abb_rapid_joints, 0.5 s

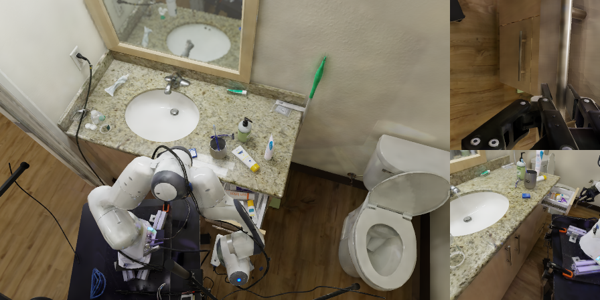R joints -57 45 -49 -128 80 110 -59, 468 -21 -85, 3 60 -80, 27 76 58, 22. Camera 406 -275 1332, 2 45 -89, 100 -4 0
MoveAbsJ [-57.2,44.5,-49.4,-128.0,80.5,109.8,-59.4], vmax, fine, tool0;
g_MoveTo 21.8;

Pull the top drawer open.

MoveAbsJ [-55.9,42.1,-52.5,-129.1,77.1,109.9,-58.3], vmax, fine, tool0;
g_MoveTo 32.3;
